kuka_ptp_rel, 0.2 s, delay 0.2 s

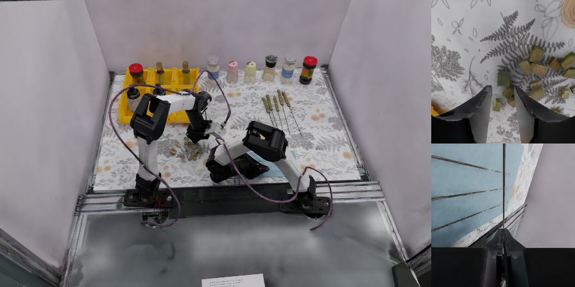R joints 76 125 71 -88 44 60, 137 -152 47, 54 -72 -43, 28 -33 90, 1. L joints -30 103 70 -54 14 78, 278 136 39, -8 -24 -97, -95 30 0, 27. Camera -593 17 1155, 61 3 -79, 4 -100 0

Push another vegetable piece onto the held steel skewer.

R: GRIP(0.0)
L: PTP_REL {A1 -0.03, A2 0.68, A3 -0.33, A4 1.08, A5 0.00, A6 -0.04}
L: GRIP(28.4)
